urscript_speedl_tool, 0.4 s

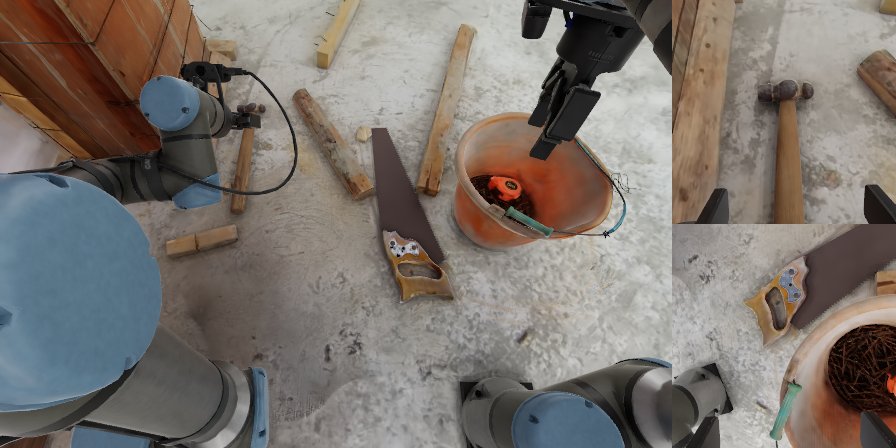R 283 411 307, -12 94 -32, 34 34 88, 88. L -244 634 528, 1 82 58, 100 -1 -1, 87. Camera 765, -1 92 40, 100 1 0

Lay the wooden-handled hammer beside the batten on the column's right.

halt
